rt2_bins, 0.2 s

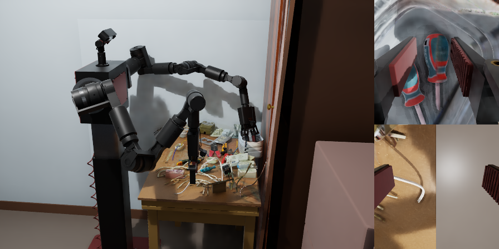R 443 -436 113, 1 0 -100, -1 -100 0, 86. L 722 68 58, 18 -43 -89, -80 -58 12, 38. Camera 551 -1776 847, -10 93 -34, 99 10 0

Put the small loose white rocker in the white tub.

0 128 128 128 128 128 128 0 125 126 134 129 128 128 139
